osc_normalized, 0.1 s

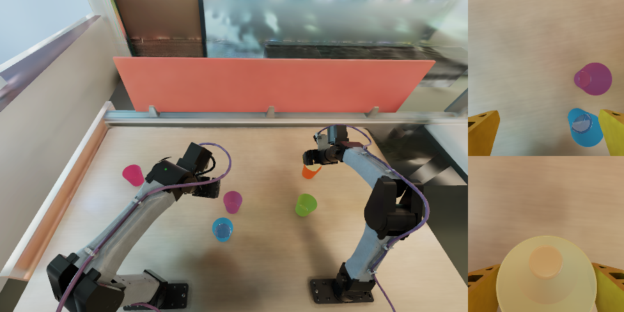R 490 -323 122, 52 4 -85, 9 -100 1, 76. L 293 172 228, 46 -8 -89, -16 -99 1, 93. Camera -59 80 827, 63 -4 -78, -3 -100 3

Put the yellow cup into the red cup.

[-0.003, 0.000, -0.008, -0.002, 0.010, 0.000, 0.25, 0.017, -0.137, -0.092, 0.005, -0.003, -0.040, -1.00]
